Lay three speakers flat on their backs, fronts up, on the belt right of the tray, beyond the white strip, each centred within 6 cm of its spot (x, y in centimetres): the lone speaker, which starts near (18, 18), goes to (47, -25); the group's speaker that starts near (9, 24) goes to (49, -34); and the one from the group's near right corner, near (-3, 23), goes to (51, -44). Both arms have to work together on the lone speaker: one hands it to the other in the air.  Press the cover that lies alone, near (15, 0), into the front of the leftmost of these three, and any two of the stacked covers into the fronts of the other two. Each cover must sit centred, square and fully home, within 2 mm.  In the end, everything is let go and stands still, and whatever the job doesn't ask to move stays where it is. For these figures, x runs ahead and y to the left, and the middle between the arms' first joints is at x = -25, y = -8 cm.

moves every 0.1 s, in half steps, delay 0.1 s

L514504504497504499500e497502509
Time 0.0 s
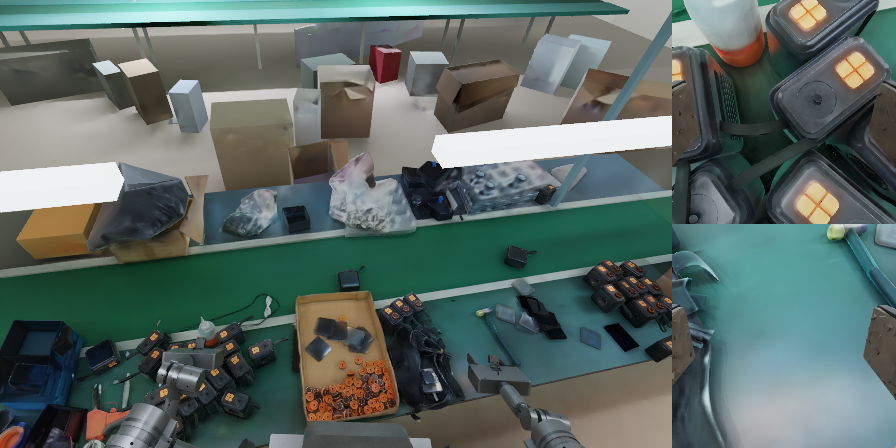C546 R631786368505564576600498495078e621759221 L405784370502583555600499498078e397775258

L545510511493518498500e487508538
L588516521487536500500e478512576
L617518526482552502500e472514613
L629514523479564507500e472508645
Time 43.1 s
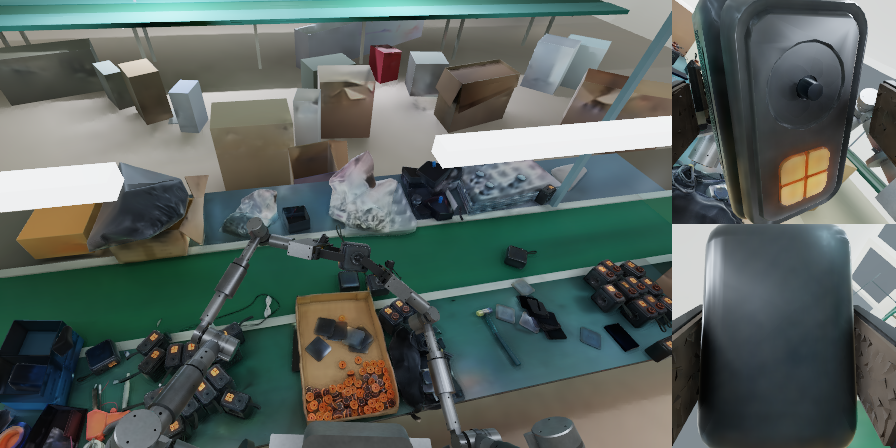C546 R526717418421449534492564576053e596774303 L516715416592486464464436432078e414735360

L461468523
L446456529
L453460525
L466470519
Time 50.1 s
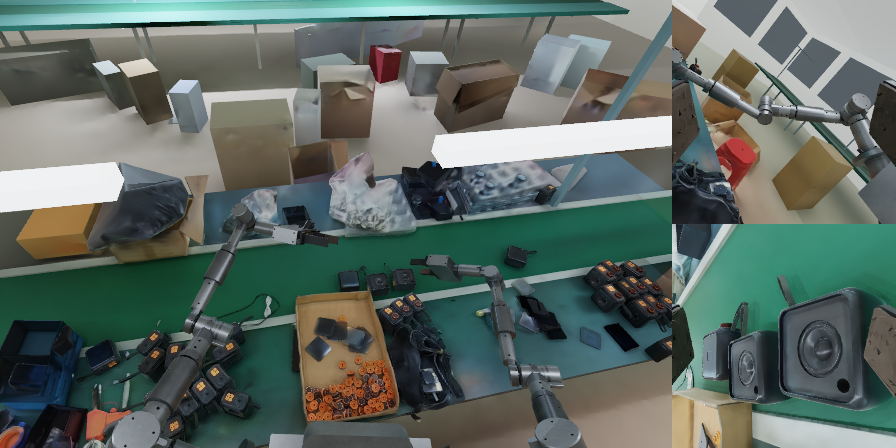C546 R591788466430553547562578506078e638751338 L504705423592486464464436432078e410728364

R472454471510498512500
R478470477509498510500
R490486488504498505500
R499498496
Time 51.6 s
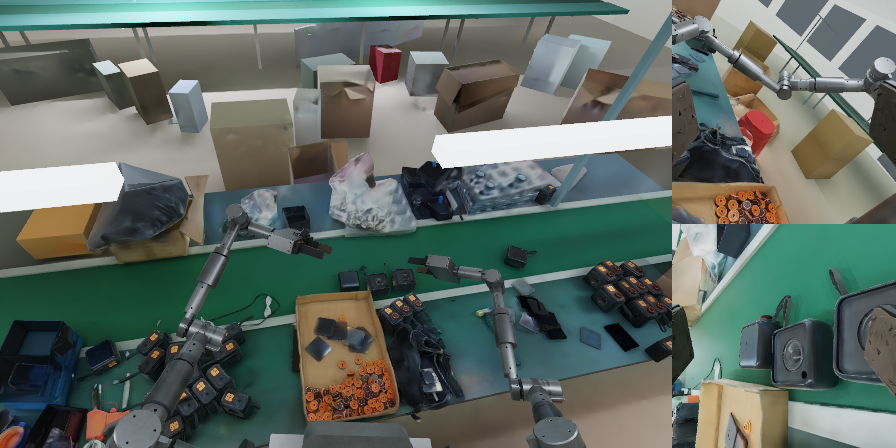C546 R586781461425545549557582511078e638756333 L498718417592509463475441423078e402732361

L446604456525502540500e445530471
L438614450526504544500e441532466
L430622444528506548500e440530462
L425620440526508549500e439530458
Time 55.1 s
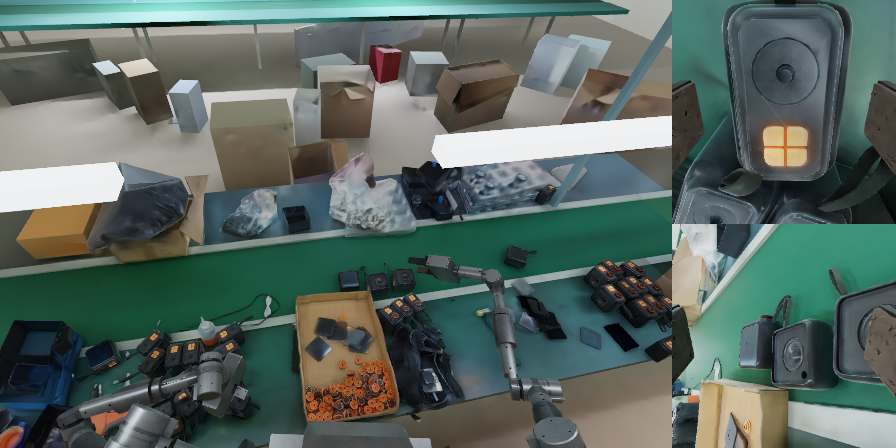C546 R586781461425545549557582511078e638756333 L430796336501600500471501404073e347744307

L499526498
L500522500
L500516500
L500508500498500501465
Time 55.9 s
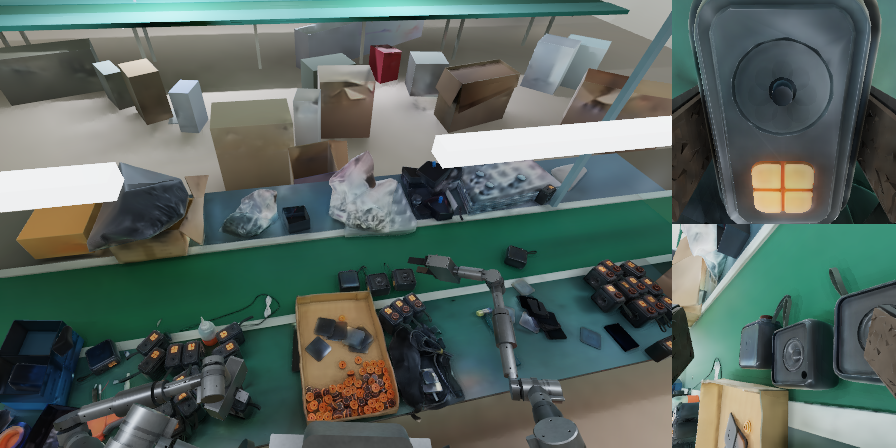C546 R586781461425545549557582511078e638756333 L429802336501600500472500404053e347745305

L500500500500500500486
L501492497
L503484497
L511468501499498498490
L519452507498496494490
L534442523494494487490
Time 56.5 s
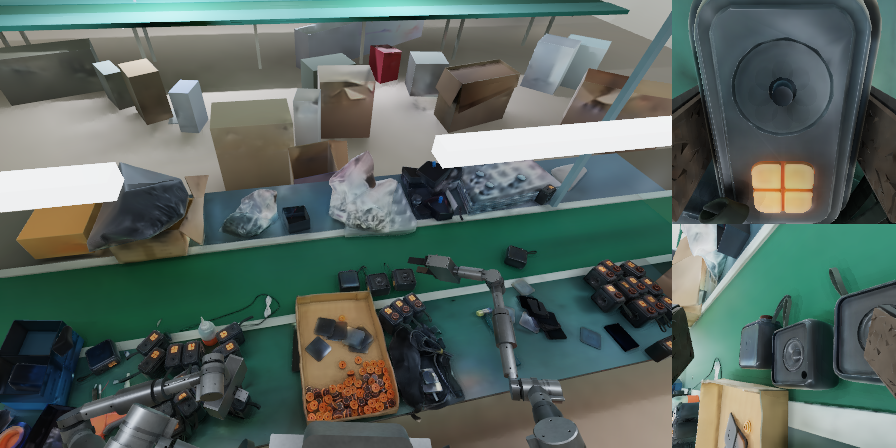C546 R586781461425545549557582511078e638756333 L431796336502600498473499404053e349746309

L547436538492490481490
L561434554488486476490
L568436563485484473490
L573436567487482471490
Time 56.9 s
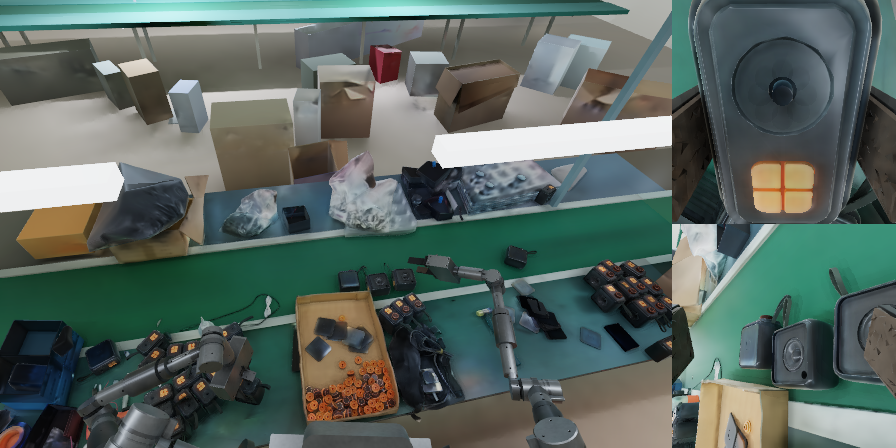C546 R586781461425545549557582511078e638756333 L442783346518598490482493402053e356749318

L573436567486482469490
L571436566484482469490
L571436566485482471490
L569438567485484471490
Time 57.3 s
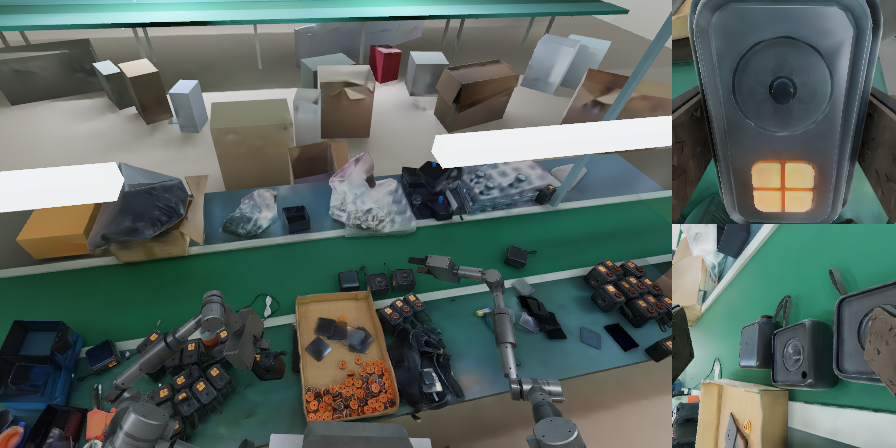C546 R586781461425545549557582511078e638756333 L457770360540590483493484401053e366751327

L569436567485484471490
L573434565487482471490
L570438564487482471490
L571436566484482469490
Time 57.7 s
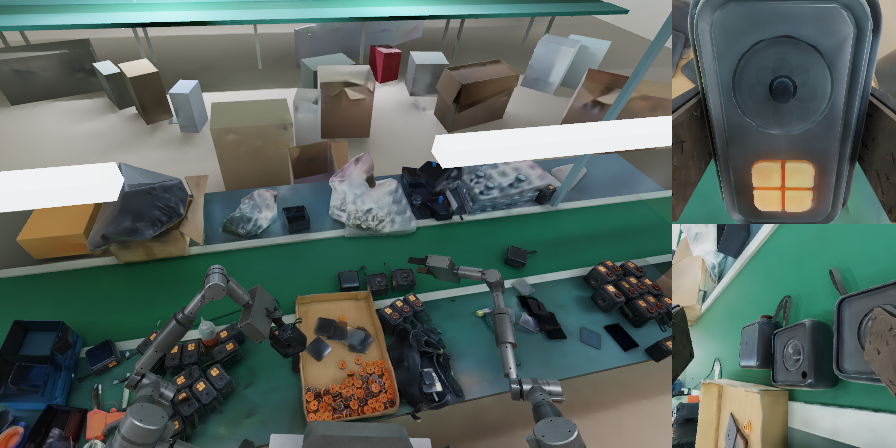C546 R586781461425545549557582511078e638756333 L472756373561577481502474403053e376751336

L571434566485482471490
L571434566485482471490
L568436565485484471490
L570434564484484469490
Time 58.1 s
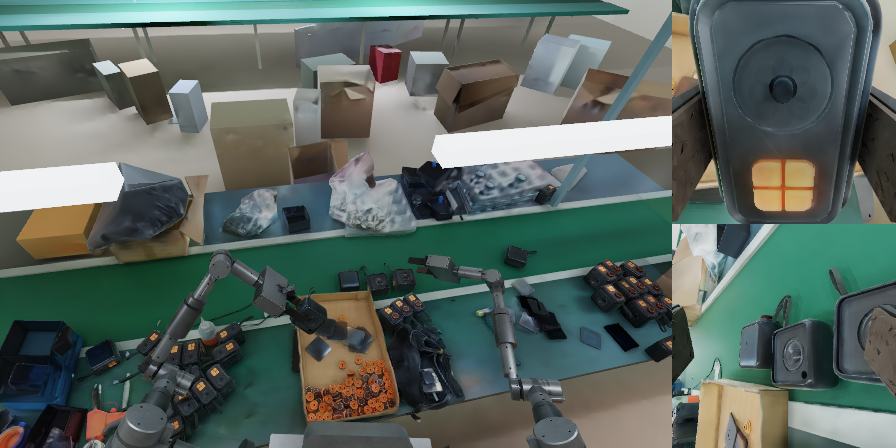C546 R586781461425545549557582511078e638756333 L487743388578560482508462408053e386751341

L570434564484482469490
L570434564485482471490
L571434566485482471490
L569434567485482471490
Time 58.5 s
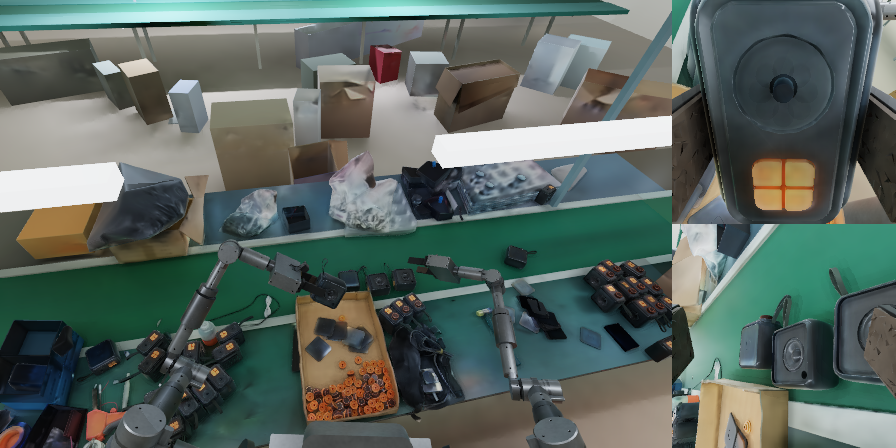C546 R586781461425545549557582511078e638756333 L501730402591539488511449415053e396751346

L568436565485484471490
L561440556487486473490
L555446550488486476490
L538464534491490484490
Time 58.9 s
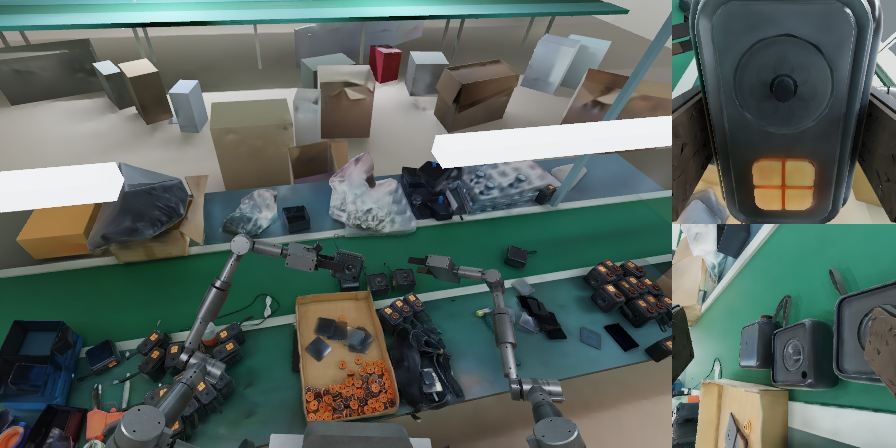C546 R586781461425545549557582511078e638756333 L514718415598520496509438422053e405750348

L524478522495494491490
L509490510
L503496501
hold
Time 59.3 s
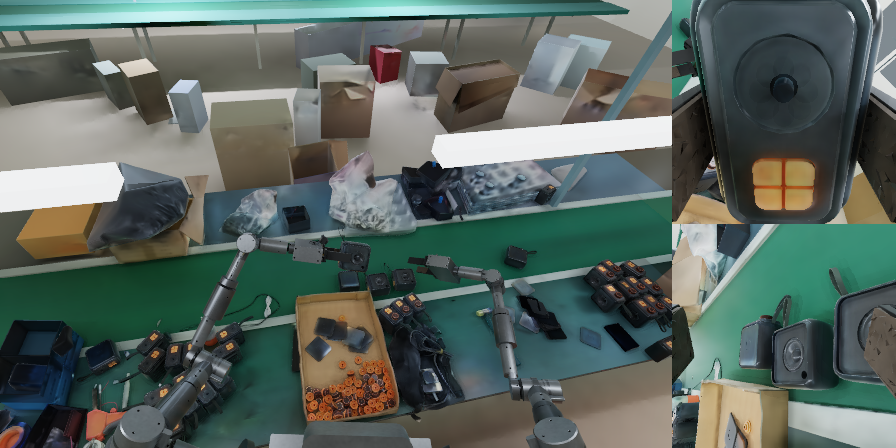C546 R586781461425545549557582511078e638756333 L517715417599516498509437423053e408750349

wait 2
R481498493505498503500e494508494
R437486473511490509500e478524482
R384468444521480521500e458538467
R344446417533474532500e440554448
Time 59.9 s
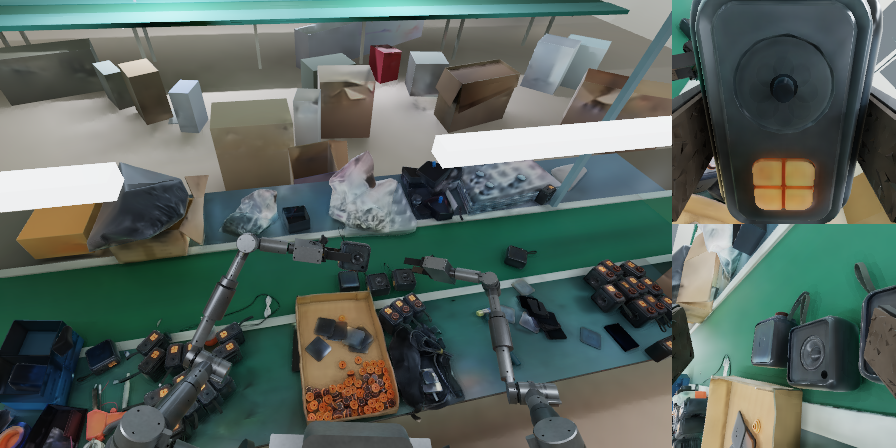C546 R574776456419534547549584523078e632761328 L517715417599516498509436423053e408750349

R331422394540474540500e424560431
R339392378542478548500e412558420
R367370374544484553500e408550411
R404358379543494556500e409540409
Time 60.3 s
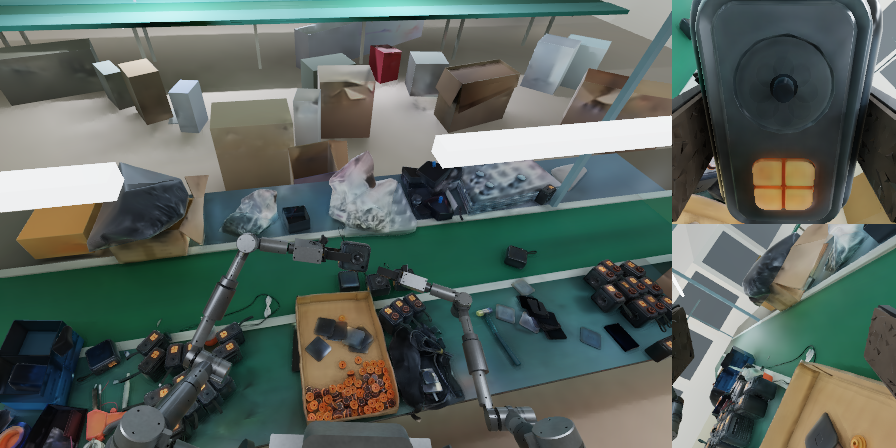C546 R540754431407491536515581557078e617771313 L517715417599516498509436423053e408750349

R441360393538502553500e414530412
R473382412529506545500e424518423
R492408435522508537500e442510441
R503446463512506524500e466504465
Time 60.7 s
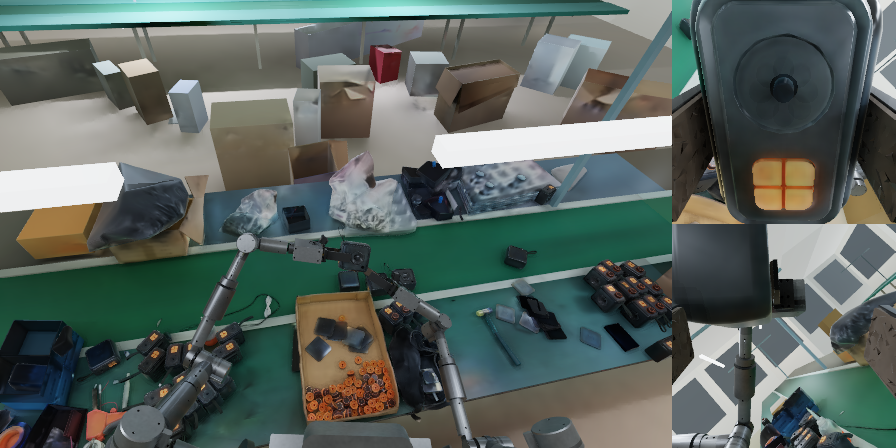C546 R533728412418453532492565575078e602776299 L517715417599516498509436423053e408750349

R502480487503502510500e487502485
hold
hold
hold
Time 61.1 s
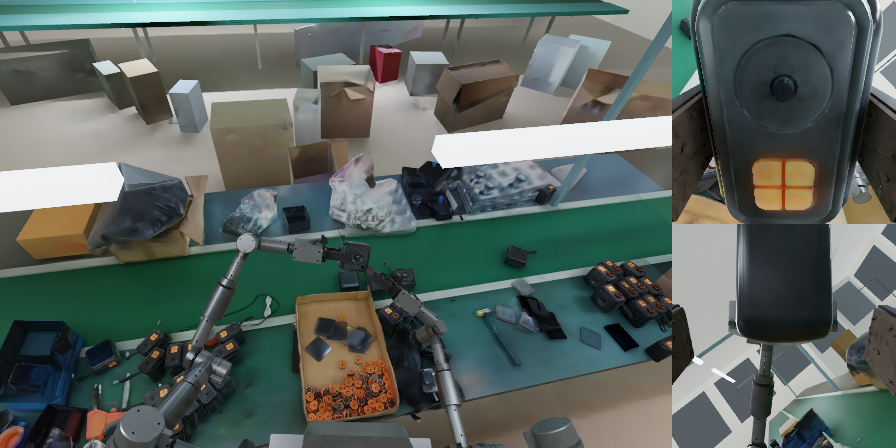C546 R533726411421449533490564576078e599776296 L517715417599516498509436423053e408750349

hold
R492490507500500500495
R485482513500502500495
R473470521500500500492
R463460528500500500494
R467464523
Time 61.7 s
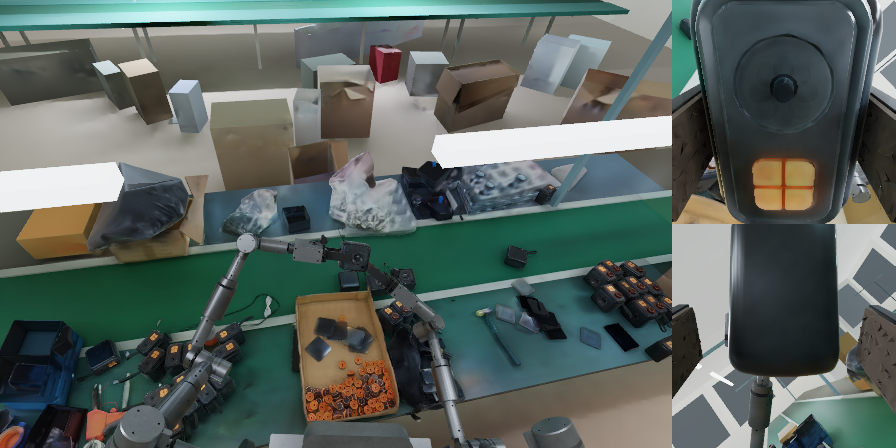C546 R529719416421448534491564577069e597775300 L517715417599516498509436423053e408750349

R476474516
R488488508500500500471
R496496501500500500471
R498500501500498500488
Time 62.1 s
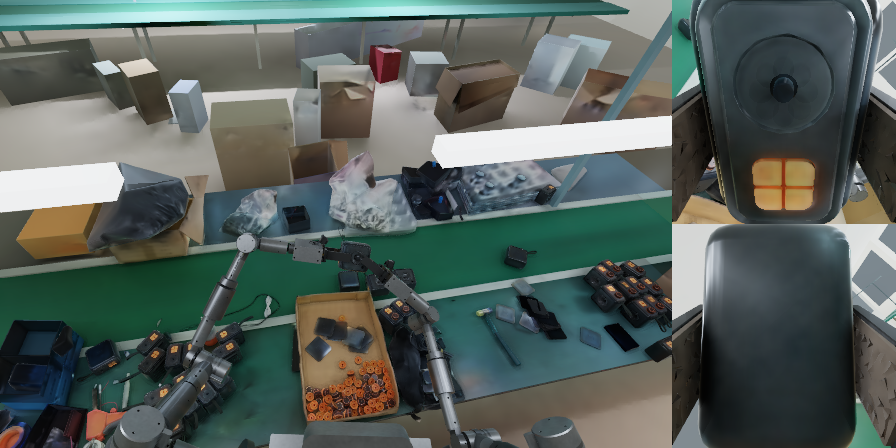C546 R526716418421449534492564577053e596774303 L517715417599516498509436424053e408750349

R500500500500498500488
R499500498500500500488
hold
hold
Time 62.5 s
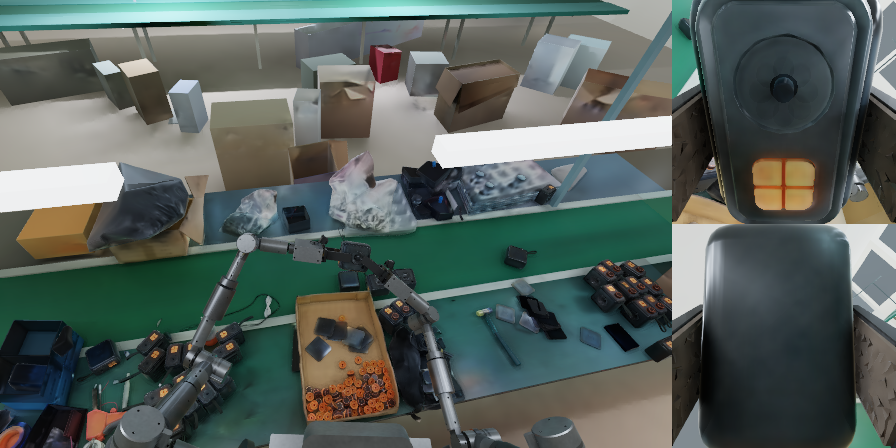C546 R526716418421449534491564576053e596774303 L517715417599516498509436424053e408750349

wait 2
L500498500500500500526
L500498500500500500526
L500500500500500500513
hold
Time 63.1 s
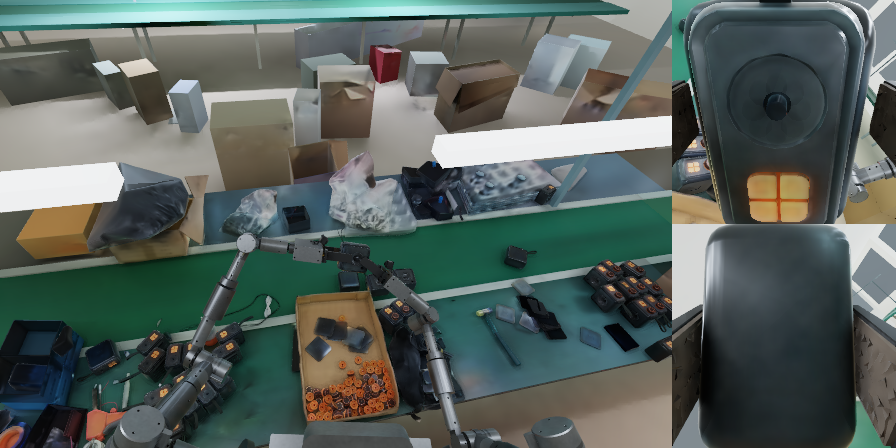C546 R525717418421449534492564576053e596774303 L517715417599516498509436424078e408750349

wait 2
L489492505
L481484512
L458464521
L438450530
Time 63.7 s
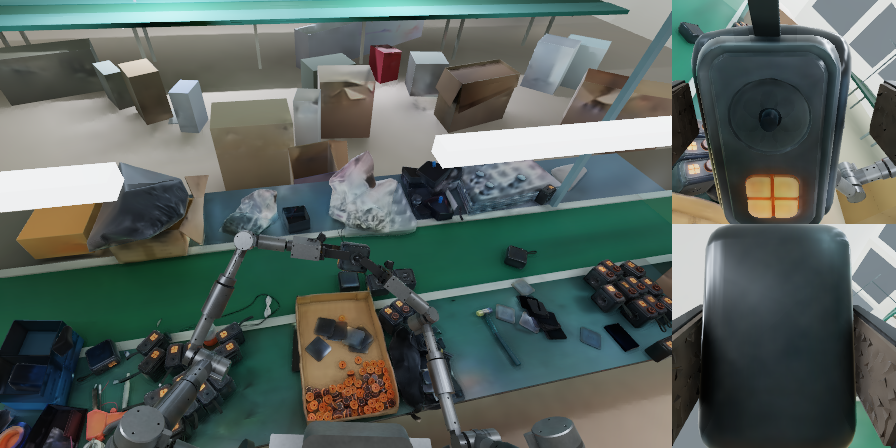C546 R525717418421449534492564576053e596774303 L513711419599515498508436423078e406747351

L421438522
L417436509
L410434499
L409434489
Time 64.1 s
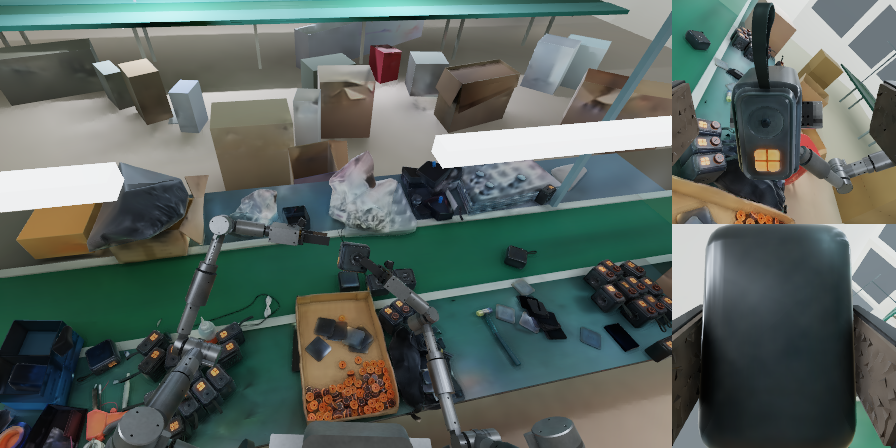C546 R525717418421449534492564576053e596774303 L496698422599515498508436424078e398741355

L407434485
L407436485
L414440485
L421444487
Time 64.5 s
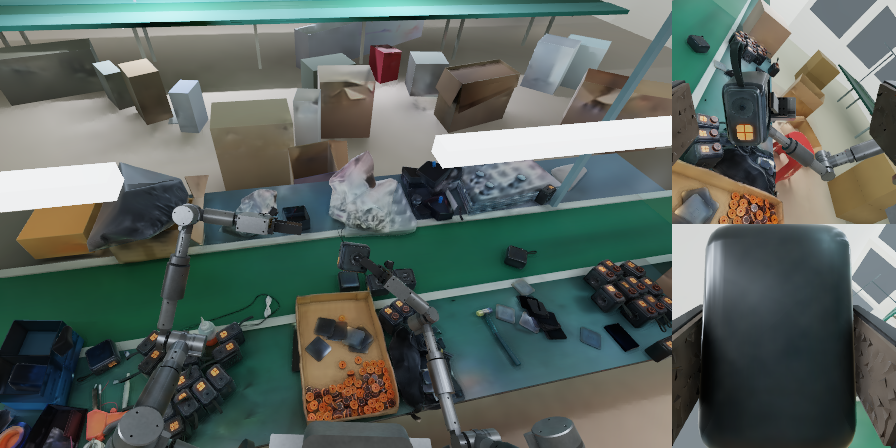C546 R525717418421449534492564576053e596774303 L476685419599515498508436424078e389736356

L443460491
L465474494
L482488497
L496496499
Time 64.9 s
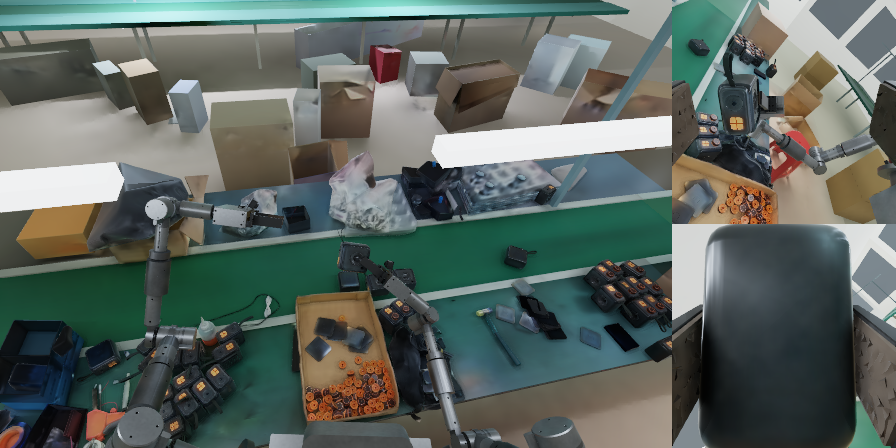C546 R525717418421449534492564576053e596774303 L468678417599515498508436423078e384732357

hold
hold
R499516511498498494490e509498510
R501558537490496480490e532496530
R516612572479496465490e561490554
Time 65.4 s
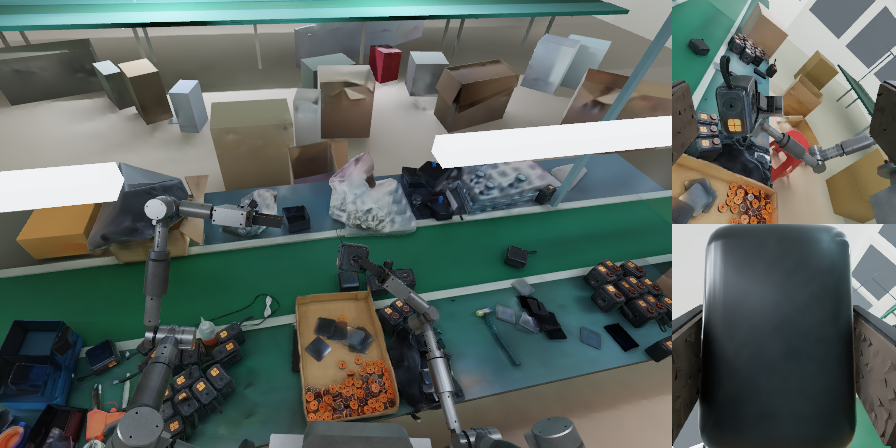C546 R524722420417455533494567574053e601773308 L468679417599515498508436423078e384732357

R548656607468498451490e584478574
R595682632459502442490e602462594
R654686645452510440490e614446597
R710674644448520441490e617432593
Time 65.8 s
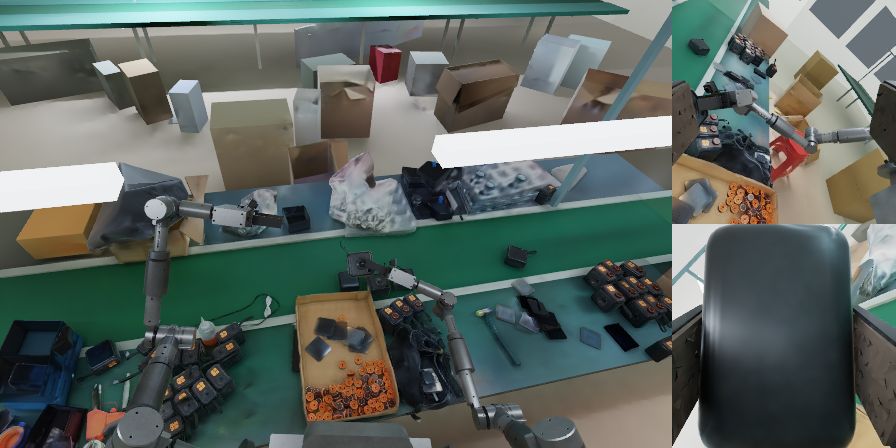C546 R544761446409503541525583549053e619766323 L468679417599515498508436423078e384732357

R752642631447530445490e614420584
R767606605450536455490e603416568
R752566575460536464490e588420552
R703538546469530476490e566434536
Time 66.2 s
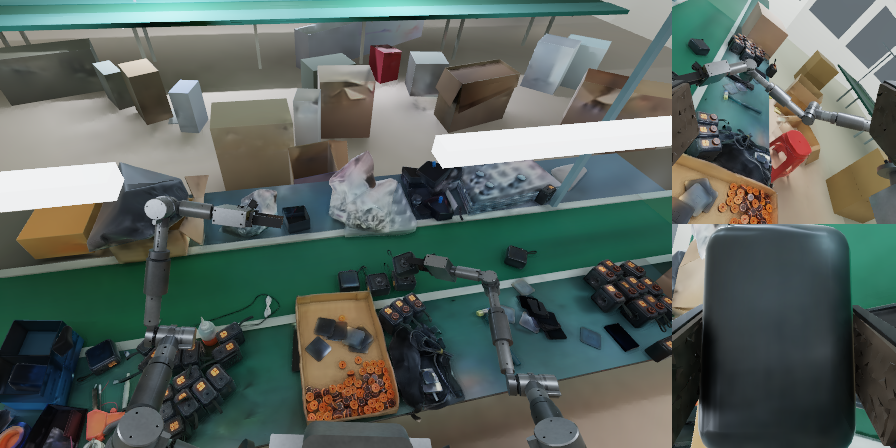C546 R597786468429548552560580507053e638752337 L468678417599515498508436423078e384732357

R625514524481518487490e538458522
R547502509492506496490e513482508
R509498501
hold
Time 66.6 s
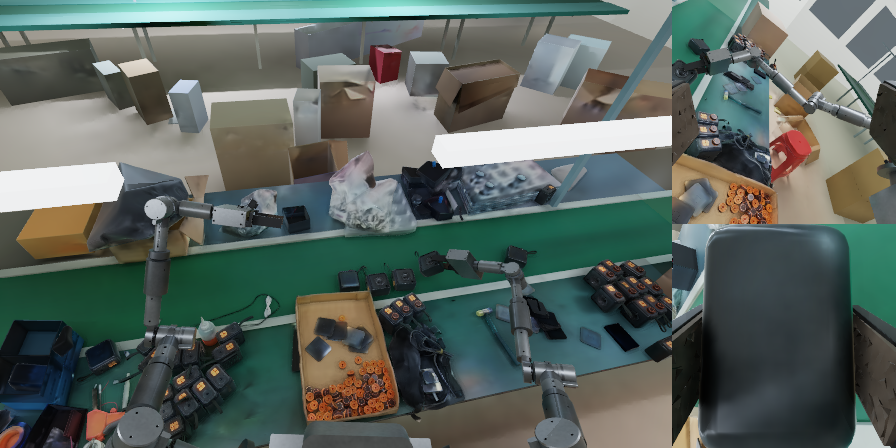C546 R613788471436556552564577496053e645745341 L468678417599515498508436423078e384732357

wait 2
R498506501
R497510499
R497518497
R499524496
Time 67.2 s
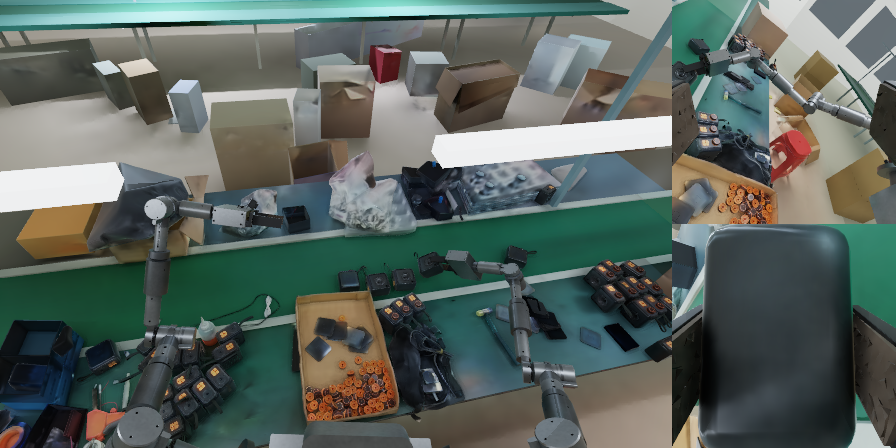C546 R613790470436556552564577496053e645745341 L468678417599515498508436423078e384732357

R497524497
R497524499
R497526497
R497524497
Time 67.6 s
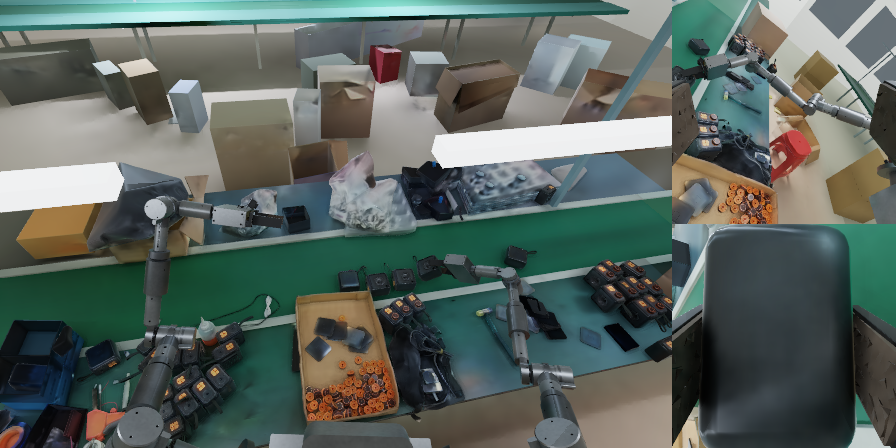C546 R612795469436556552564577496053e644746340 L468678417599515498508436423078e384732357

R497524497
R497526497
R497526497
R497524497
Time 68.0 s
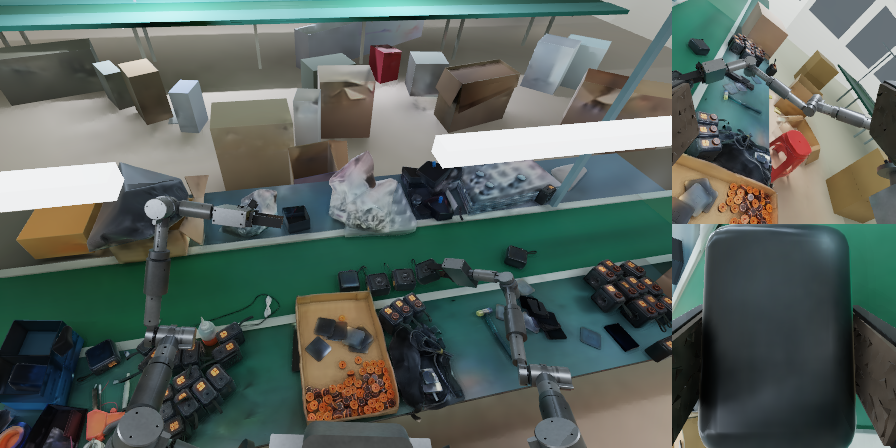C546 R611800469436556552564577496053e643747340 L468678417599515498508436423078e384732357

R497522499
R497520499
R499514498
R500510500
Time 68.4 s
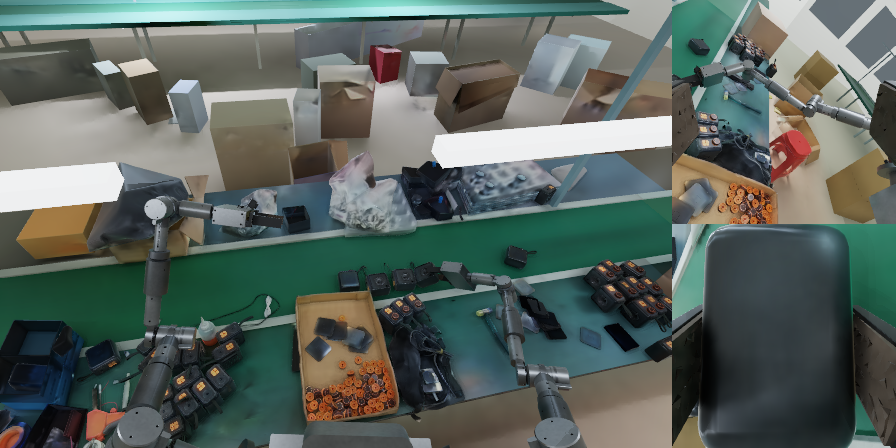C546 R611805468436556552564577496053e642748340 L468678417599515498508436423078e384732357

R500504500500500500526
R500500500500500500526
R500500500500500500512
hold
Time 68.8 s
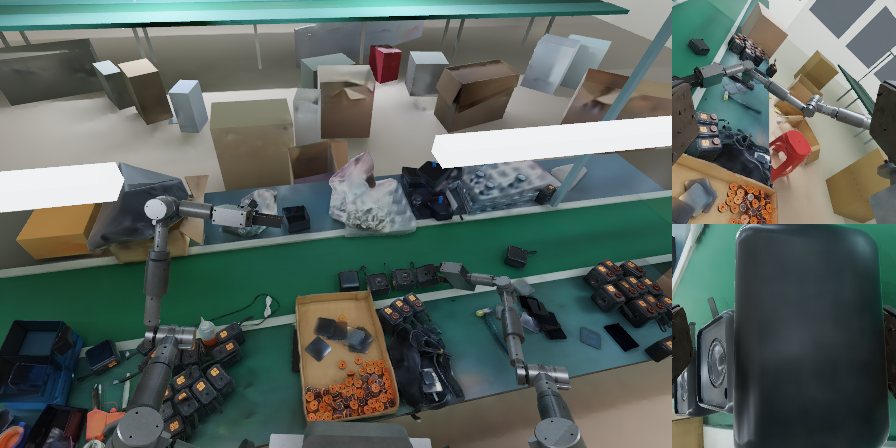C546 R611805468436556552564577496078e642748340 L468678417599515498508436423078e384732357

hold
hold
R503504501
R504506501
R508508500
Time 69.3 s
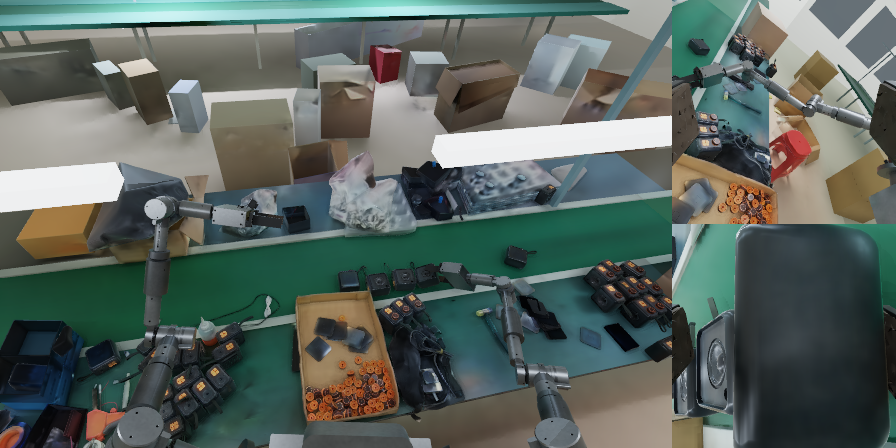C546 R611805468436556552564577496078e642747341 L468678417599515498508436423078e384732357

R510510499
R513512500
R515510500
R517504501
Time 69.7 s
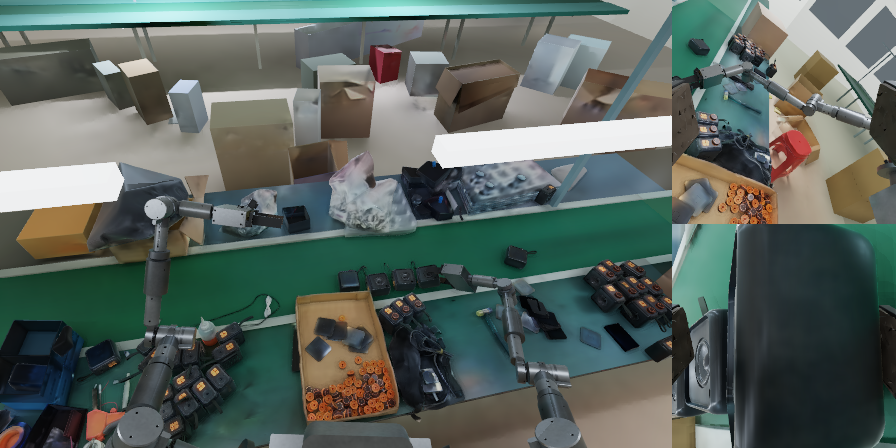C546 R614808468436556552564577496078e642746341 L468678417599515498508436423078e384732357

R521502500
R523500499
R523500499
R521500500
